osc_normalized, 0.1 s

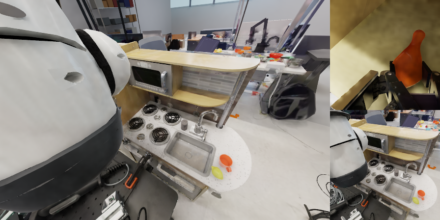R 513 376 214, 67 44 -59, 57 -82 4, 41. Camera 291 -296 574, 58 44 -68, 55 -83 -7

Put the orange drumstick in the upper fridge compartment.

[0.000, 0.000, 0.000, -0.005, -0.004, 0.004, -0.39]
